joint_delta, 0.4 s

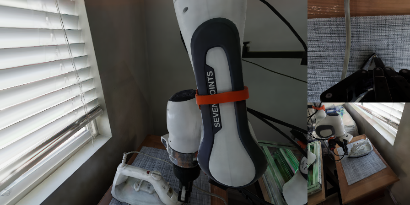R joints 3 27 -1 -165 3 190 1, 294 0 58, -3 -1 -100, 2 100 -1, 0. Camera 263 318 516, 32 -86 -39, -94 -32 -6

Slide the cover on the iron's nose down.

R482544515490494603506501
